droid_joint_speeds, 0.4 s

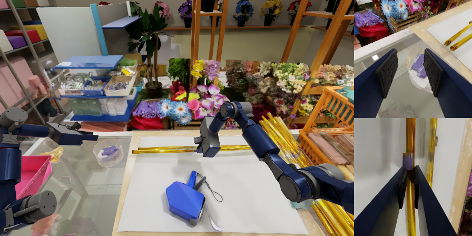R joints -36 101 80 -43 9 78 -79, 684 -95 58, 30 20 -93, 95 3 31, 9. L joints -130 -86 69 -77 -31 88 47, 706 415 130, 59 -48 -65, -58 -81 8, 36. Torso joints 646. Base. Camera 111 1 659, 81 2 -58, 1 -100 -2

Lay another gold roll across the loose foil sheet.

[0.00, 0.00, 0.02, 0.07, 0.01, -0.07, -0.02, 1.00, 0.00, 0.00, 0.00, 0.00, 0.00, 0.00, 0.00, 0.58, 0.000, 0.000, 0.000, 0.000]
